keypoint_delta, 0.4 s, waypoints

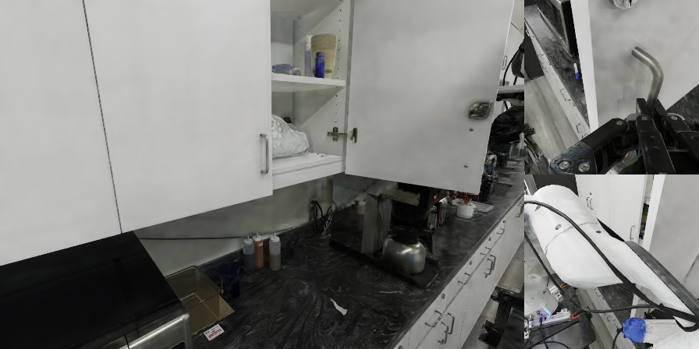R 606 104 734, -87 49 -8, -10 -2 99, 9. Camera 685, -1 23 97, 100 2 0

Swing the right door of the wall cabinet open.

R497498503499499508501501491
